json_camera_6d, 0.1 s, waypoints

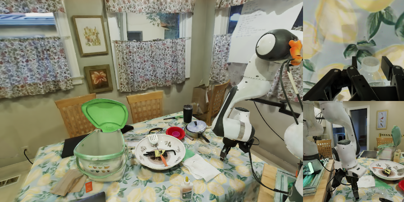R 451 349 917, -5 89 46, -70 30 -65, 44. Camera 711, -6 -93 -36
{"arm": {"position": [0.451, 0.349, 0.917], "rotation": [0.717, 0.353, -0.601, -0.695, 0.296, -0.655], "gripper": 0.044}}

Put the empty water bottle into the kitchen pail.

{"arm": {"position": [0.451, 0.348, 0.915], "rotation": [0.715, 0.353, -0.603, -0.697, 0.295, -0.653], "gripper": 0.004}}
